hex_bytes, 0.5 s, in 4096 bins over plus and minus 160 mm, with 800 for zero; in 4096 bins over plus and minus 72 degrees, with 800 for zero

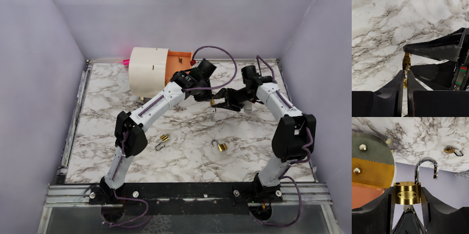R 181 803 526, -57 80 16, -1 19 -98, 37. L 147 762 522, 43 77 47, 89 -46 -6, 6. Camera 962, 0 87 49, 100 0 0

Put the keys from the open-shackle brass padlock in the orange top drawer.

7F87E681A80680A7DEFFF99E8654ED7BF882835FFF
